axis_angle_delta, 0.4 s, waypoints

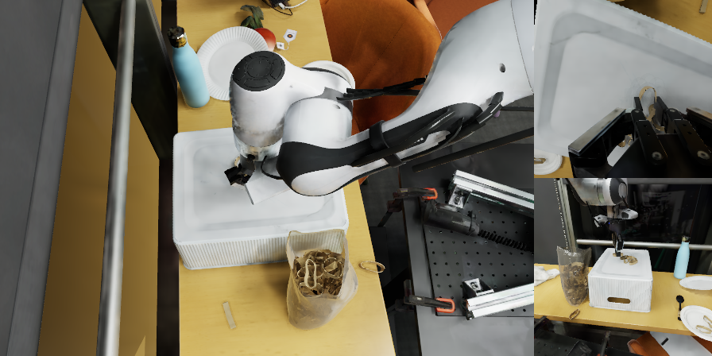R 683 -43 199, 2 0 -100, 87 49 2, 24. Camera 640 332 985, 4 -44 -90, -100 -6 -1

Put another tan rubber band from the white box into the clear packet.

position: -5.8 8.6 7.4; rotation: 0.27 0.02 0.96 26.9; gripper: 0.0
